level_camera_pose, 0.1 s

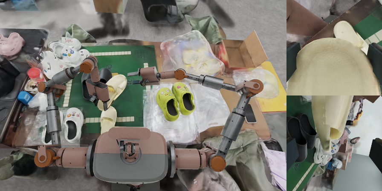R -51 841 596, -94 31 10, -32 -95 -1, 77. L -234 911 442, 3 91 -42, -81 27 52, 70. Camera 1900, 2 87 49, 100 -2 0
R487710399406531510468405499077 L442728361503591458419527552070

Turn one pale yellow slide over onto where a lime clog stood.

R476713400406532509467405499078 L442728361503591458419527552058
